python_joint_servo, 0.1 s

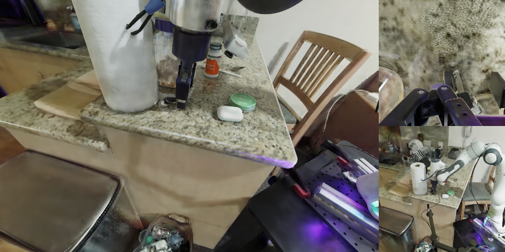R joints 29 10 17 -124 -7 139 -6, 414 411 18, 10 4 -99, -82 57 -6, 45. Camera 102 574 238, 64 -38 -66, -47 -88 6
arm.servo_j([0.500, 0.171, 0.298, -2.160, -0.127, 2.425, -0.104])
arm.gripper.move(0.045)

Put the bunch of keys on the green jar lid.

arm.servo_j([0.498, 0.165, 0.298, -2.183, -0.126, 2.468, -0.103])
